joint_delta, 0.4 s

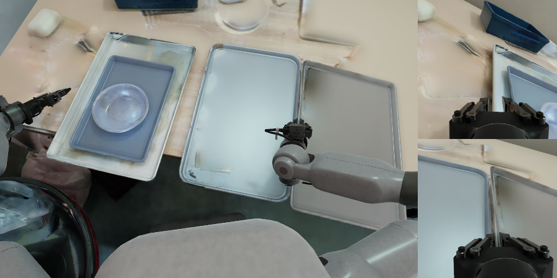R joints 42 18 -108 122 105 5 70, 499 -426 66, 68 -43 -59, -34 -90 27, 12. L joints -15 -44 77 -28 -105 17 49, 742 426 69, 73 -53 -44, -31 -82 47, 26. Camera 101 -40 926, 39 -5 -92, -13 -99 0

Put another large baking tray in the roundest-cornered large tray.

R455655556460582555562488 L500500500500500500500499
